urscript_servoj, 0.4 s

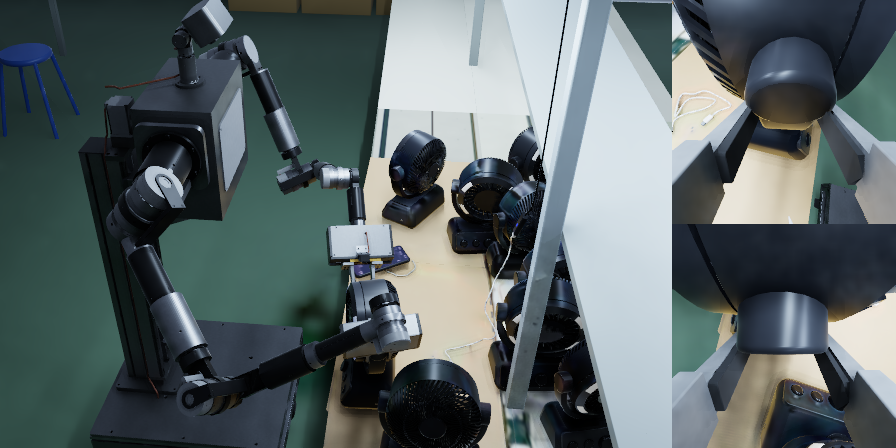R joints 140 -48 -103 -79 77 119 -84, 474 -432 180, -3 46 -89, 97 22 8, 37. L joints -115 -106 155 -92 -23 62 2, 429 -223 173, 16 -79 -59, -97 -23 6, 36. Camera 501 -1561 1284, -8 82 -56, 99 10 0
servoj([2.4365, -0.8347, -1.7962, -1.3815, 1.3491, 2.0844, -1.4740]) # right
rq_move(141) # right
servoj([-2.0142, -1.8555, 2.7013, -1.5993, -0.4084, 1.0900, 0.0287]) # left
rq_move(144) # left

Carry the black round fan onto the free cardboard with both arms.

servoj([2.4269, -0.8337, -1.7990, -1.3801, 1.3450, 2.0729, -1.4879]) # right
rq_move(255) # right
servoj([-2.0089, -1.8528, 2.7032, -1.5948, -0.4086, 1.0795, 0.0348]) # left
rq_move(255) # left
